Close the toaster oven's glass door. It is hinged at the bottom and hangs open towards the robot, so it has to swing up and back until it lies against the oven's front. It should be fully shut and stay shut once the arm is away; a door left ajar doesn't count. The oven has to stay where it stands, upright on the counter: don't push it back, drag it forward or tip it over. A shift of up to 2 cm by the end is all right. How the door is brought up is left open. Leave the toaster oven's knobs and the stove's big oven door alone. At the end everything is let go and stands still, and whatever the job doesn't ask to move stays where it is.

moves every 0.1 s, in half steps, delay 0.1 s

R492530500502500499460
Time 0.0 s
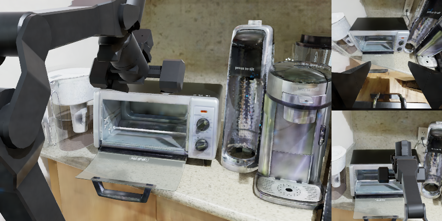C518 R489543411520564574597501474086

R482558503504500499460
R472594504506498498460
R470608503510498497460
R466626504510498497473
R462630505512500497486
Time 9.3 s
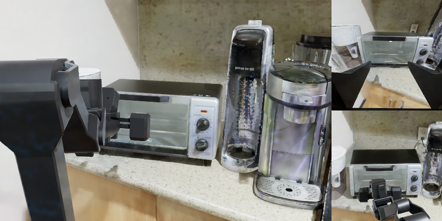C518 R472567433522522595597500477086

hold
hold
hold
hold
hold
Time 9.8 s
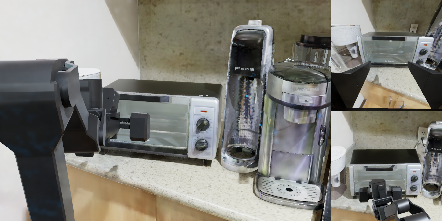C518 R472567433522522595597500477086

hold
hold
hold
hold
hold
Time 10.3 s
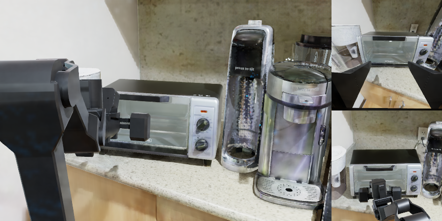C518 R472567433522522595597500477086

done
